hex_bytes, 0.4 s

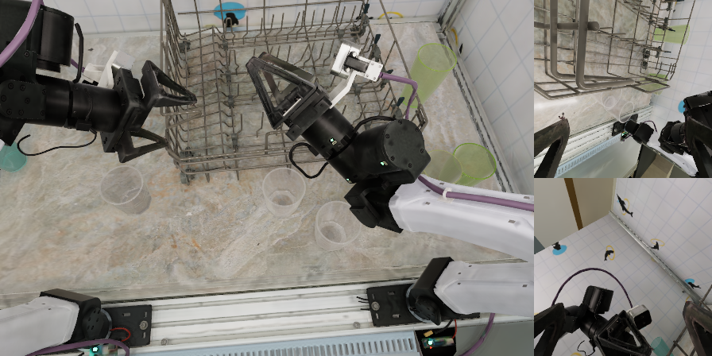R -5 323 316, -72 -48 51, 10 66 75, 96. L -139 423 301, 72 63 28, 58 -78 24, 95. Camera 686, 0 90 44, 100 0 0

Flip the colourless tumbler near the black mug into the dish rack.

7F580E8007F17F48020007AA5D57FF9D18749B7003
